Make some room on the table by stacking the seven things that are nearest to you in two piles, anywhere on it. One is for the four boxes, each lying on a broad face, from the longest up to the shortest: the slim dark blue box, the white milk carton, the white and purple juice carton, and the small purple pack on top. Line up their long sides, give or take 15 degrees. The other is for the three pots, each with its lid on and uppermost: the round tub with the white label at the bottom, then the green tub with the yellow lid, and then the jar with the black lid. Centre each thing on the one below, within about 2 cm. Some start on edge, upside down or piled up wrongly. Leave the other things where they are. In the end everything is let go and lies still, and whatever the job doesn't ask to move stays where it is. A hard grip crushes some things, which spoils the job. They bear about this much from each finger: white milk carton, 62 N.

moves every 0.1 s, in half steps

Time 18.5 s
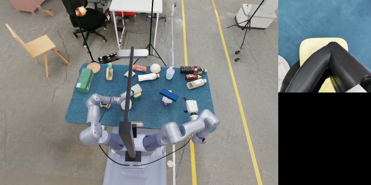C560 R588774373459581541494453588093e599703316 L487803420491598515585500552076e420713357

L502500500500500500460
L502500500500500500460
L500488498
L500476498
L496462497
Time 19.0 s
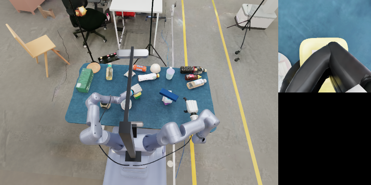C560 R588774373459581541494453588093e599703316 L487800419491598515585500552076e419710357

L495456495
L496474497
L498492500
hold
hold
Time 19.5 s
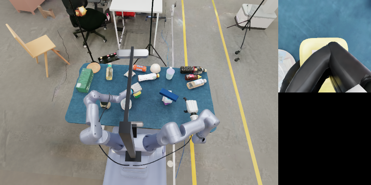C560 R588774373459581541494453588093e599703316 L487795419491598515585500552076e417703358

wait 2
L486468484
L473436468
L458420455
L450424442
L450444442
